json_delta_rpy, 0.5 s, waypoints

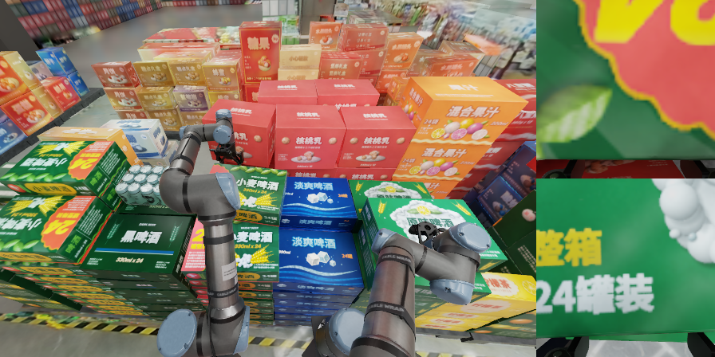R 205 -527 1074, 18 -2 -98, -10 -100 0, 87. L 763 192 1073, -12 2 -99, 18 98 0, 87. Camera -120 -32 1865, 71 2 -71, -1 -100 -3

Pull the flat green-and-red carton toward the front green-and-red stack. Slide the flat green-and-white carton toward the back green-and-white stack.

{"right": {"position": {"x": -5.3, "y": -1.3, "z": -2.1}, "rotation": {"roll": 0.0, "pitch": 0.0, "yaw": 0.3}, "grip": 1.00}, "left": {"position": {"x": 4.6, "y": -3.0, "z": -1.5}, "rotation": {"roll": 0.0, "pitch": 0.0, "yaw": -0.4}}}
